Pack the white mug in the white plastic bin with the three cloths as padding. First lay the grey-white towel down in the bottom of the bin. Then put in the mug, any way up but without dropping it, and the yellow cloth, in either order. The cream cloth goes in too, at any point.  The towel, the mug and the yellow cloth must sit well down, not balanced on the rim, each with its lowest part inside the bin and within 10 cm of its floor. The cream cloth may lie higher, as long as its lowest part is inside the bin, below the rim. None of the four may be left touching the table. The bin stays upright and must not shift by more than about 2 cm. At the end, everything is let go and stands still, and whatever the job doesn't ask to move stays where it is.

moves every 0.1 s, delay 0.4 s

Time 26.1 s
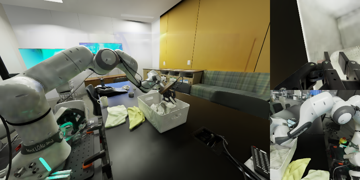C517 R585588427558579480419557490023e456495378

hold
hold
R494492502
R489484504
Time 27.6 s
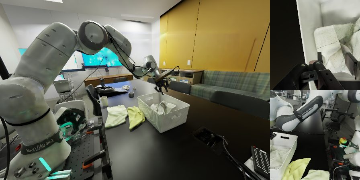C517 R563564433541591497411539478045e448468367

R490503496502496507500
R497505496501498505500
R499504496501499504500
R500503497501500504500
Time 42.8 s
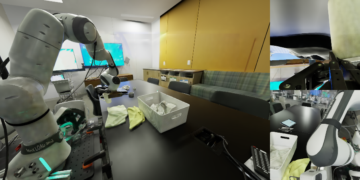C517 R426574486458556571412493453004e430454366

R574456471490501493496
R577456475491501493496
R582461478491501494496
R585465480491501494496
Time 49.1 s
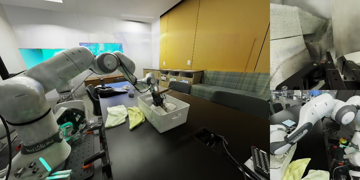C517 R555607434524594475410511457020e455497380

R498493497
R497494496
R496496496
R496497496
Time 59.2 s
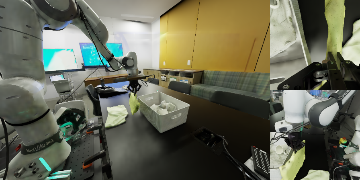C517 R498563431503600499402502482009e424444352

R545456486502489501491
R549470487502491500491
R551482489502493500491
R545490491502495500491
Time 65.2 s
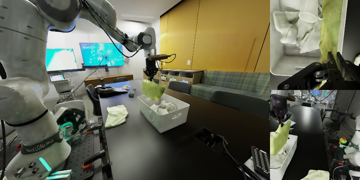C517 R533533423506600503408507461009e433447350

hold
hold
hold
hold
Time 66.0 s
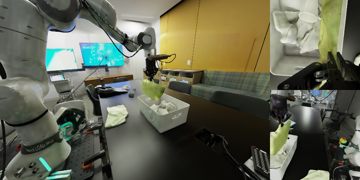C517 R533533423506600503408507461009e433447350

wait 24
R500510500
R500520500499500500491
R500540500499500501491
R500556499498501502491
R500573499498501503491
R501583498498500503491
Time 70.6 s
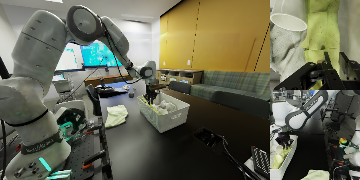C517 R530584422500600500408500461023e447460358

R498498499
R499497499
R499498499
R499498499
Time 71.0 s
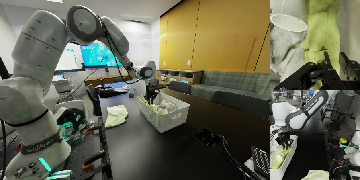C517 R530584421501600500408500461023e446460358

hold
hold
hold
hold
hold
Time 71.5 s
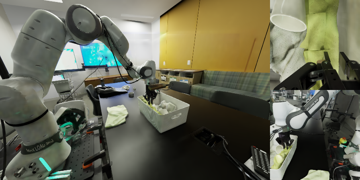C517 R530584421501600500408501461023e446460358

R501490500
R501480500
R494464502500501501517
R486451504500502502517
R467456509500514505514
R450466515500526508500
R432483520501535511500
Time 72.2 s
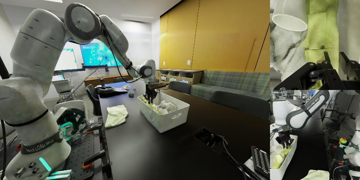C517 R530581421502600500408502461025e445459358

R422496523501540512500
R418504523501542513500
R417505522501543513500
R424511520501543512500
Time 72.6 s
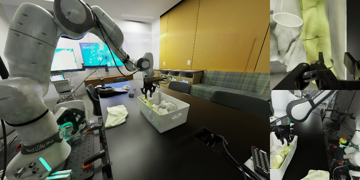C517 R524569425500600501403500477041e439453356

R432516519502543511500
R443535515502531507500
R451552512501518504500
R464559507501509503500
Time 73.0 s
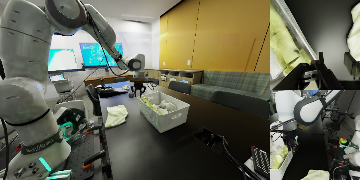C517 R501571432489599503402489519041e431449357

R474561507501504502500
R485550507501502502500
R492540508
R496524510502502502500
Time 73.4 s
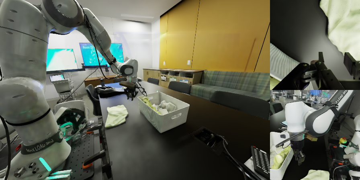C517 R484580436485599508413483546041e428448358

R498512511502501502500
R499505511
R499502511
R499501511
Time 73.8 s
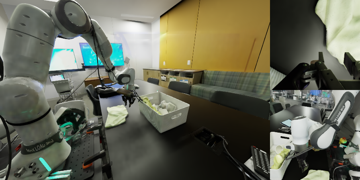C517 R478595435485599507414484548041e431452363

R499501511
R500502510
R501502507
R502503504
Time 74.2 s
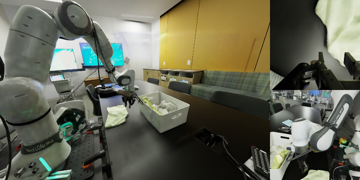C517 R478596435485599507414483548041e432453364

R502503501
R501502500
hold
hold
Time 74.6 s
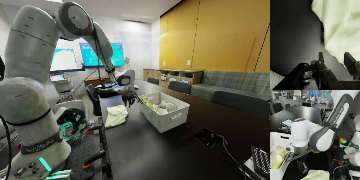C517 R477596438484598509415482549041e432453364

R500498498
R499498498
R499498498
R498498499
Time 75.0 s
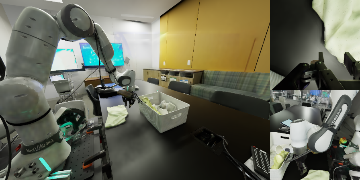C517 R478597438484598509414482548041e433454365

R498498499
R498498499
R499498498
R499499498
R497508498
R495517498
R492533498
R489548499
R490555501
R491556502
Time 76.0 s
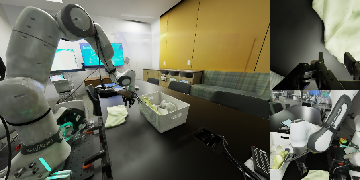C517 R478597438484598509414481548041e433454365

R494546503
R497535505
R500525507502501497500
R502519508502501497500
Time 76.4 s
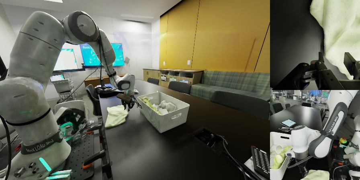C517 R474608437482598508415480548041e436458368

R503514508502500497500
R503511507
R503510507501500497460
R503510506501500497460
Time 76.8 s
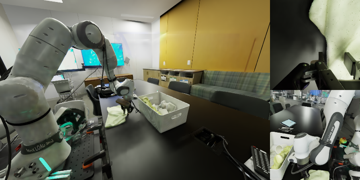C517 R472617436481598508415480549041e440464372

R503511506501500497462
R504513504501501497472
R503514501500501498483
R502515500500501498488
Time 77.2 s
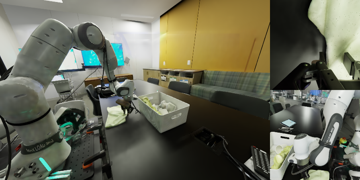C517 R472618437481598508415480548033e440464372

R502514500500500498488
R502514500500500498488
R502513500
R502511500
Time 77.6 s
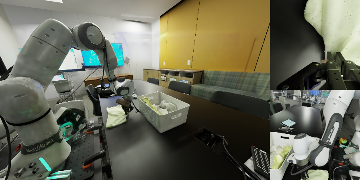C517 R472618438482598509415480548012e440464372

R502511500
R502511500
R502511500
R502511500
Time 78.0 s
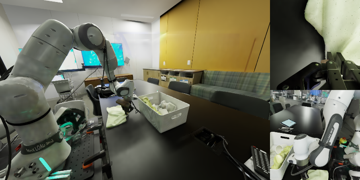C517 R472618438482598509415480548012e440465373

R502511500
R502511500
R502511500
R502511500
R502511500
R502511500
R502511500
R502510500
R501509500
R500505500499500497490
R499501501499500497490
R496492502499500496490
R494483502498501495490
R490469502497501494490
R487455502496501492490
R484438500495501491490
R481425498495501491490
R478414495494501492490
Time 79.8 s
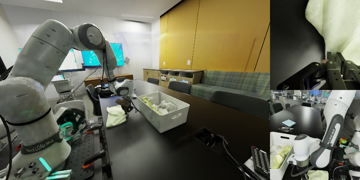C517 R472618439484598509414482548012e438464373

R477408492494501492490
R477404490494501492490
R478403489494501492490
R481403489495501493490
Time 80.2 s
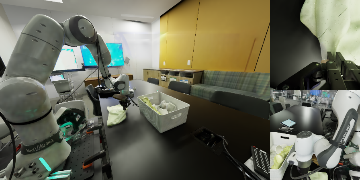C517 R468605444492599506413490548012e428457372

R485404488495501493490
R492406488496499493490
R499406489496498493490
R508408491496496493490
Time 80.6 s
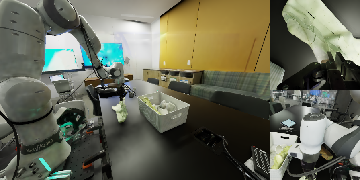C517 R462580446498600502412498548012e416445362

R514409492496494493490
R523412492496492493490
R530415492496490494490
R542422491496488494490
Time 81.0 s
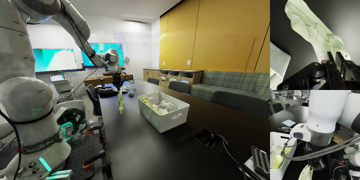C517 R459554446504600499411503545012e408439349

R551428490496487494490
R561439489496488494490
R567447490496488494490
R574459491495489494490
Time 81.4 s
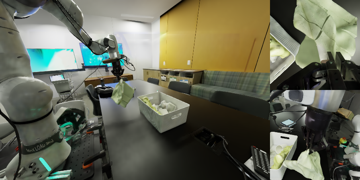C517 R465529446509600499408509537012e405437342

R579467493495490494490
R584477494495491494490
R587484495495492494490
R587490495495492494490
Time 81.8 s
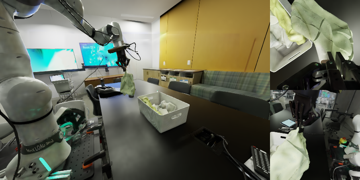C517 R481511444514599500404514525012e407437343

R586493495496493494490
R580494497496494494490
R574494499497495495490
R565494501498495495490
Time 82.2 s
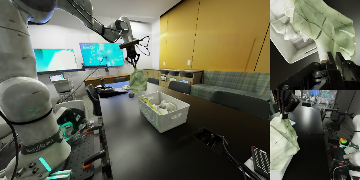C517 R504506442519598500403519515012e414440349

R557493502499496496490
R546493502500497497490
R538492501500497498490
R528491501
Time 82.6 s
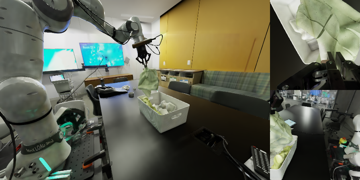C517 R526507440524597498403524509012e423445357

R520490500
R513490499
R508490498
R504490497
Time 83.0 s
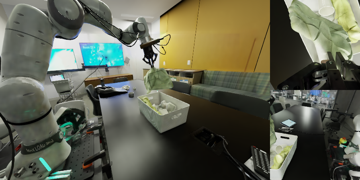C517 R539508440527596499404527505012e430451362

R503491496
R502491496
R502491495
R502492496
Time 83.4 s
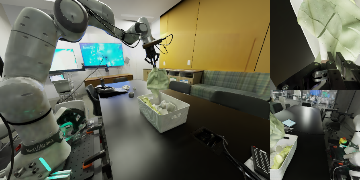C517 R543507441527596499404527504012e433453363

R502495497
R501498499
hold
hold
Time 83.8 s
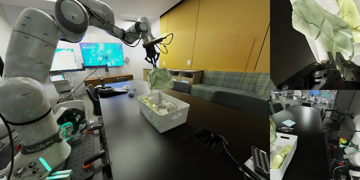C517 R543506440527596499404527504012e433454364

hold
hold
hold
hold
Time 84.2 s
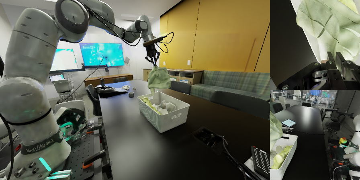C517 R544505440527596499404527504012e434454364

hold
hold
hold
hold
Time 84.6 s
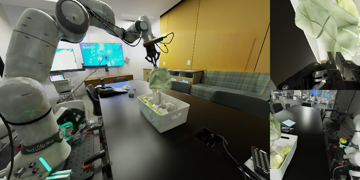C517 R544505440527596498404527504012e434454364

hold
hold
hold
hold
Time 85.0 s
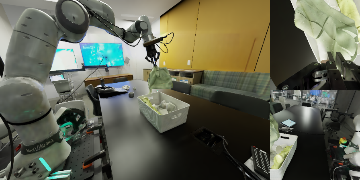C517 R544505440527596498404527504012e434454364

hold
hold
hold
hold
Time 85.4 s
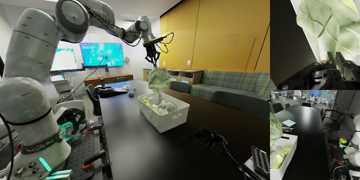C517 R544505440527596498404527504012e434454364

hold
hold
hold
hold
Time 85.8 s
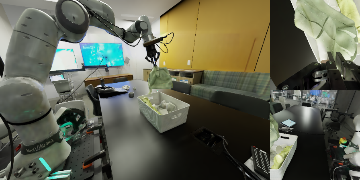C517 R544505440527596498404527504012e434454364

hold
hold
hold
hold
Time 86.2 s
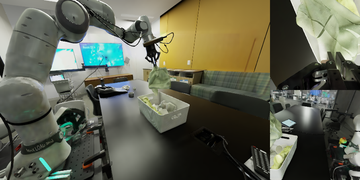C517 R544505440527596498404527504012e434454364

hold
hold
hold
hold
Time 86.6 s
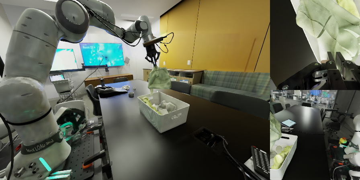C517 R544505440527596499404527504012e434454364

hold
hold
hold
hold
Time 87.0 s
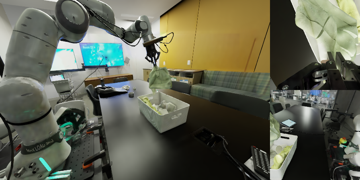C517 R544505440527596499404527504012e434454364

hold
hold
hold
hold
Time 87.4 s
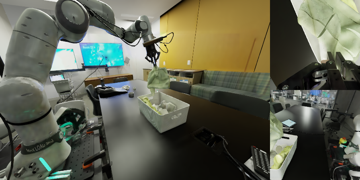C517 R543505440527596499404527504012e434454364

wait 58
R501511501500500499490
R502522502
R502542503500500498490
R502556503
R507571503500500497490
R511581504500500496490
R525582503499500493490
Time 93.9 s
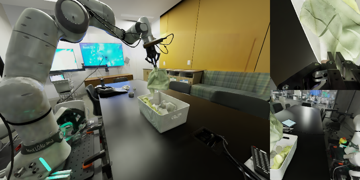C517 R544508441528596499404528504011e434454364

R537580502499500490490
R542571502499500490490
R542564502500501492490
R537560502500501494490
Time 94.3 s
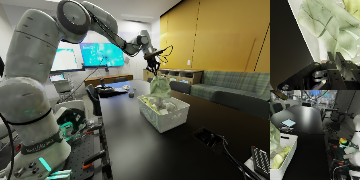C517 R547529442532595499405532504011e434455365

R534558502500501496490
R532556503500501497490
R532555504500501497490
R528547505
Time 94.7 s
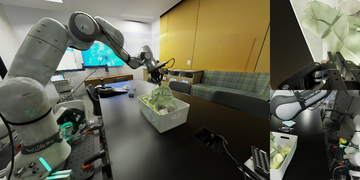C517 R557551442540592499408540503011e440463370

R523540505
R516530505500501500525
R511521504500501500526
R507517503500501501525
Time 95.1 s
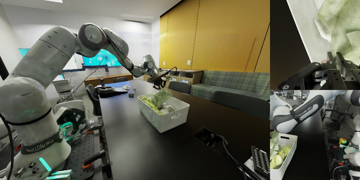C517 R564566441543590498410543503011e445471374

R506512503500501501516
R506508503501501500506
R505508502
R504508501
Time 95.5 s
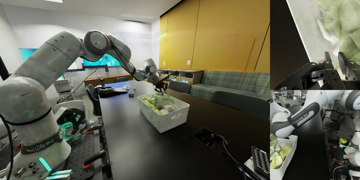C517 R567572441545589498411545503025e448476376

R504506501
R502504501
R500502502
R499499502
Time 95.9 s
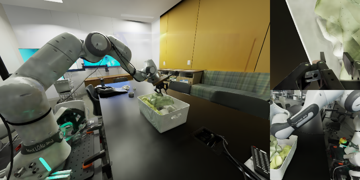C517 R568573442545589498411545503036e448478376

R499497501
R500496500
R500497499
R499498499
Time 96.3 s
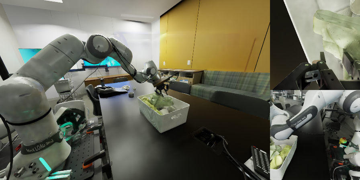C517 R569575442544590498411545504036e449480377

R499498499
R499498499
R499498499
R498499499
